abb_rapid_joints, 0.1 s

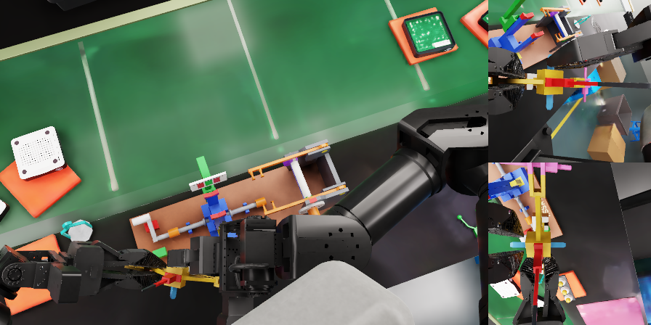R joints -71 -29 95 -140 34 39 69, 280 109 242, 21 46 -86, 25 82 51, 18. L joints -41 74 -70 -101 26 -33 -59, 282 151 197, -25 -82 -52, -86 44 -27, 8. Camera 153 38 1142, 28 -9 -96, -32 -95 0
T_ROB_R: MoveAbsJ [-71.4,-29.5,95.1,-140.4,34.1,38.5,69.4], vmax, fine, tool0;
T_ROB_R: g_MoveTo 17.8;
T_ROB_L: MoveAbsJ [-40.8,74.1,-69.9,-100.8,26.1,-32.9,-59.3], vmax, fine, tool0;
T_ROB_L: g_MoveTo 7.9;

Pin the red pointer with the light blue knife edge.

T_ROB_R: MoveAbsJ [-71.5,-29.4,94.8,-140.3,34.0,39.0,69.5], vmax, fine, tool0;
T_ROB_R: g_MoveTo 23.6;
T_ROB_L: g_MoveTo 0.0;
